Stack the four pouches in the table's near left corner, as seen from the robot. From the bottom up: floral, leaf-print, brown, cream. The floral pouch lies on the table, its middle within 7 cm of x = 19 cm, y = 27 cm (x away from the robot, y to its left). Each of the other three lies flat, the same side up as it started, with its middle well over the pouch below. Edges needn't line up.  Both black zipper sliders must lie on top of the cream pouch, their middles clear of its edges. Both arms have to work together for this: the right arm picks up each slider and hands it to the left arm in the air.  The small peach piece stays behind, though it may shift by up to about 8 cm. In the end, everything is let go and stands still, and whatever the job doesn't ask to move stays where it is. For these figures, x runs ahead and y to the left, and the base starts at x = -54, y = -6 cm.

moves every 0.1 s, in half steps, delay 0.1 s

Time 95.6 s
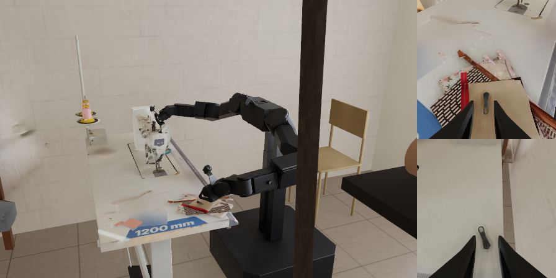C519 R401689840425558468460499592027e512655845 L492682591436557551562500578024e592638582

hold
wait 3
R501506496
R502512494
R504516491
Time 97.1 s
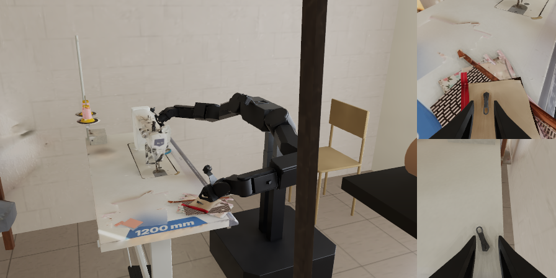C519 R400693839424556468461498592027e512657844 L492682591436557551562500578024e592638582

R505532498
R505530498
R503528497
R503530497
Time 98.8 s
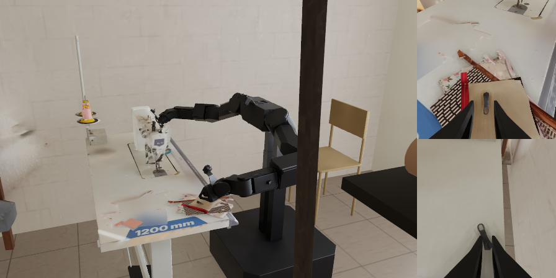C519 R400695840423555468460497592011e511657844 L492682591436557551562500578024e592638582

R501448498
R500454496
R498462495502496505490
R498478495
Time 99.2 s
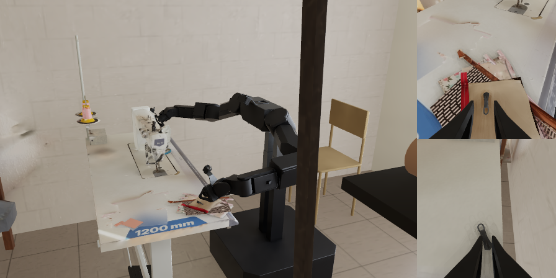C519 R401692840424557469461498592011e511656844 L492682591436557551562500578024e592638582

R497484490
R498484493
R499486491
R498484493
R499488497
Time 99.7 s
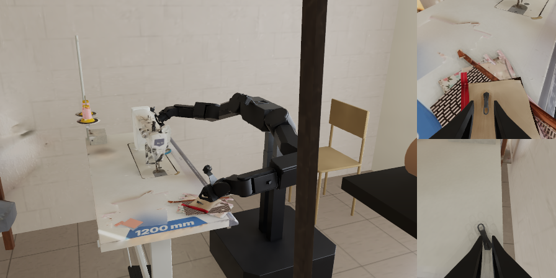C519 R400690839424557468460498592011e512656844 L492682591436557551562500578024e592638582

R500494500
hold
hold
hold
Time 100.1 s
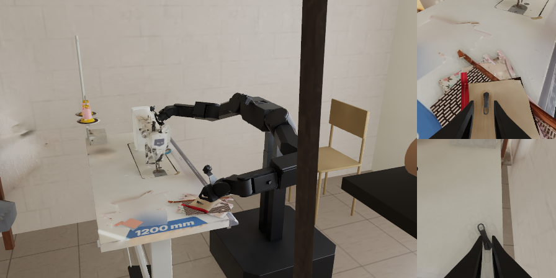C519 R400689839424556468460498592011e512656845 L492682591436557551562500578024e592638582

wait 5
R516498476500496500490 L495502528500506500506
R532496450500490500490 L491504557500512500506
R545494429502482501490 L488504581500518500500
R527490448501486503490 L491504567503516499500
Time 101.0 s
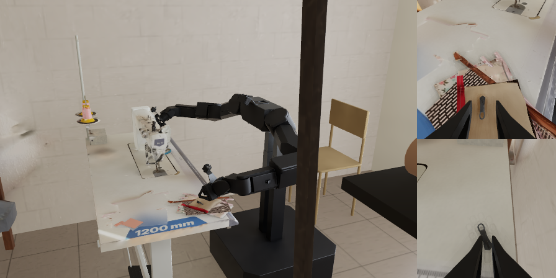C519 R404690834425556465457499590011e516656846 L492682595437558552564501577029e592638582

R526488450502488501490 L490504569503516499500
R532488446502488501490 L488506568500514500500
R543490429502484501490 L486504585502520501500
R529494449500488500490 L491502567502516501500
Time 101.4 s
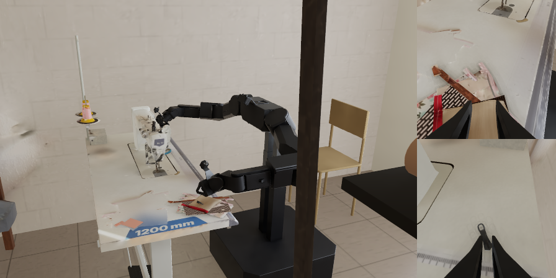C519 R411688824428557460451498587011e521656848 L490683607442558557571500571029e589640582

R527492448499488502490 L490502565502514501500
R531496443499488502490 L490502569500516500500
R542498426500484500490 L487502583500520500500
R528502444498488499490 L489500567501516503500
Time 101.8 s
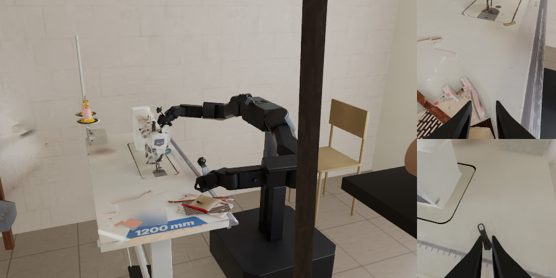C519 R417685813432557455443497582011e525657850 L487684620449558563578500563029e584643583

R527500448497488501490 L492500564503514503500e477524504
R531498443497488501490 L492502565502514501500
R540500425498486499490 L490504582503518499500
R528502444498490499490 L495506569503516499500
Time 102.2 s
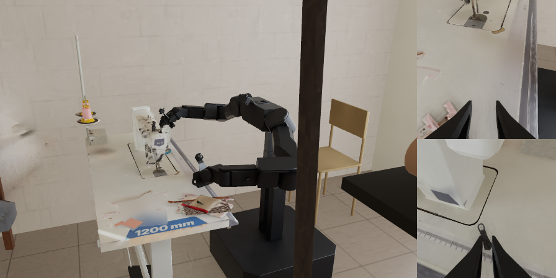C519 R423685803435557450437498578011e527659850 L484684631454558567583501556029e579646583

R525498446497488501490 L497506563502514501500
R529502443498488499490 L492504565500514500500
R537504426498486499490 L490504582500518500500
R527504446498490499490 L493502568502516501500
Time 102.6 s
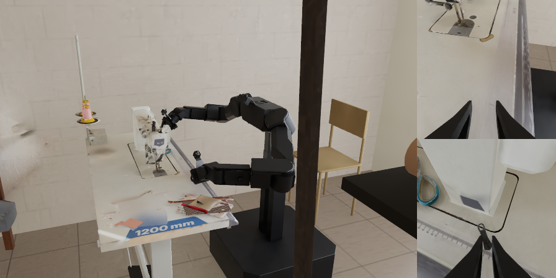C519 R427683794438556446433497574011e528660849 L483685640459558570586500551029e573648585

R529508443498488499490 L496500561502514501500
R529508436499488497490 L493504562500514500500
R536506419498484499490 L490502580501518503500
R523498440497488501490 L495500567501516503500
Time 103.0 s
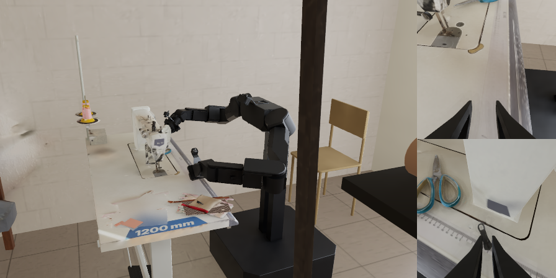C519 R433684782444558441427498568011e527662848 L480685653466557575591500542029e566651587

R519494445499488502490 L501500530500508500500
R520498437499488502490 Le501510503
R529498419497484501490 Le504510501
R523500440497488501490
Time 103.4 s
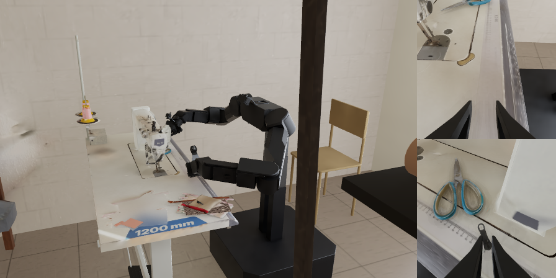C519 R437684773448558437422498563011e525664847 L480685657468558575592500538029e561653588

R520500443499490502490 L504506501
R518500436499490502490 L504508501
R526498416497484501490 L502504501
R519500441499488502490
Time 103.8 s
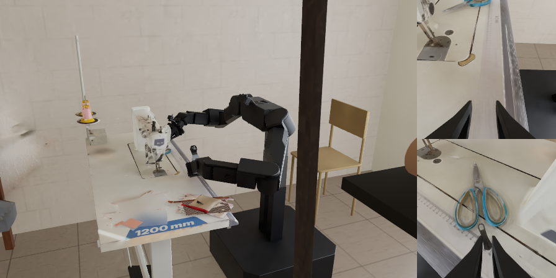C519 R441684762452558434418499558011e522668844 L480686657469558575592500539029e562653588

R517498444499488502490
R520500437499488502490
R526498418497484501490
R521498441497488501490
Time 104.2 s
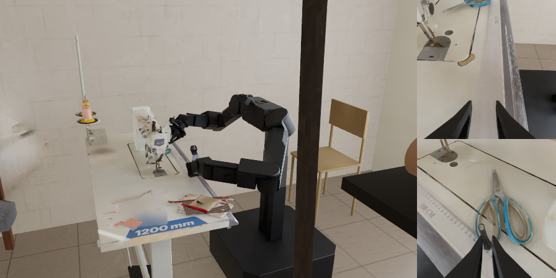C519 R446684749459558429413500550011e517672840 L480686657468557576592500539029e562653588

R515496444499490504490
R518500436501490503490
R527494414497484501490
R521494440497488501490
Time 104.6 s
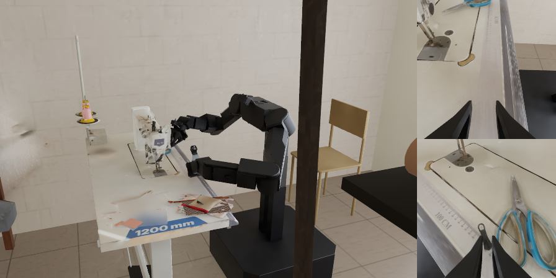C519 R449684740463558428411499545011e512676835 L480686657468557576592500539029e562654588

R517494444497488503490
R518500436499488502490
R526496418499486502490
R520494437497488503490
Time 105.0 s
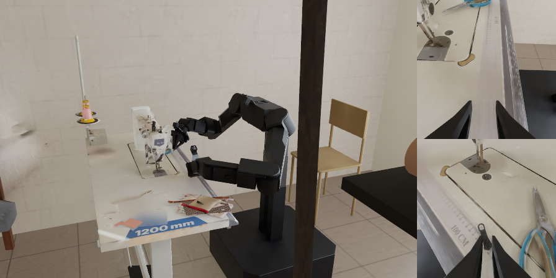C519 R454685727470558425407500537011e507682827 L480686657468557576592500539029e562654588

R521494441497488503491
R518498436501488503491
R526494418499484502491
R519492439497488501491
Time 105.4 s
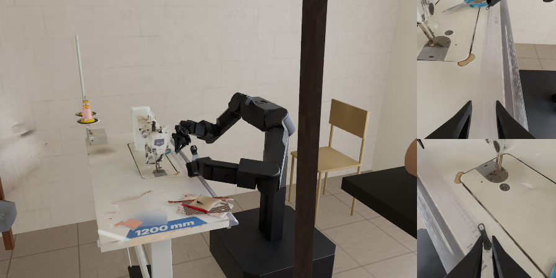C519 R458684715476558422404500529011e502686819 L480686657469557576592500539029e562654588

R517496444497490501491
R518498436499490502491
R523494419499486502491
R515496439499490502491
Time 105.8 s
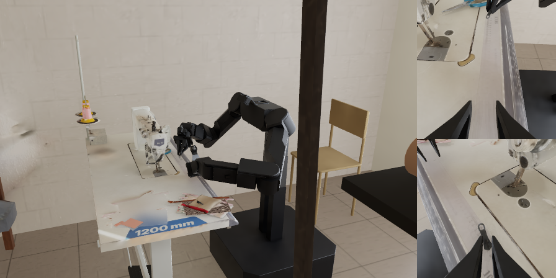C519 R463684704482558420402500522011e497689810 L480686657469557576592500539029e562654588

R510500446499492502491
R513504439502490501491
R518502421500486500491
R509502439500490500491
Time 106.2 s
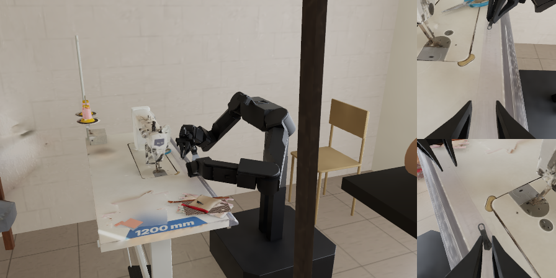C519 R468683693488557418401499514011e493692800 L480686657469557576592500539029e562654588

R506506446503492499491
R509508437503492499491
R513504423500490500491
R512504440500490500491
